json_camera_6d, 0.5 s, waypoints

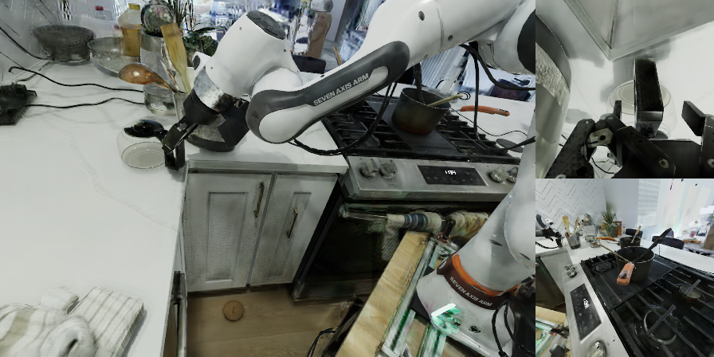R -221 -88 624, -64 47 60, -30 57 -76, 71. Camera 451, 16 -76 -63
{"arm": {"position": [-0.221, -0.088, 0.624], "rotation": [0.704, 0.673, 0.229, -0.299, 0.573, -0.763], "gripper": 0.071}}

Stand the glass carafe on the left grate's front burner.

{"arm": {"position": [-0.238, -0.084, 0.634], "rotation": [0.684, 0.687, 0.245, -0.299, 0.570, -0.766], "gripper": 0.070}}
